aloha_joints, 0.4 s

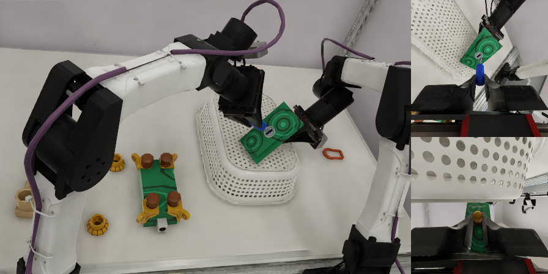R joints -5 118 90 -84 -42 58, 314 -195 127, -23 69 -69, -95 -32 0, 22. L joints -48 105 96 -34 18 -25, 282 -99 217, 25 -73 -63, -58 -64 51, 21. Camera -249 190 731, 66 -24 -71, -15 -97 19
[-0.831, 1.829, 1.680, -0.586, 0.311, -0.443, 0.23, -0.096, 2.068, 1.568, -1.464, -0.735, 1.006, 0.24]

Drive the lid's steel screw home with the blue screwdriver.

[-0.833, 1.842, 1.694, -0.581, 0.311, -0.346, 0.00, -0.096, 2.068, 1.568, -1.464, -0.735, 1.006, 0.00]
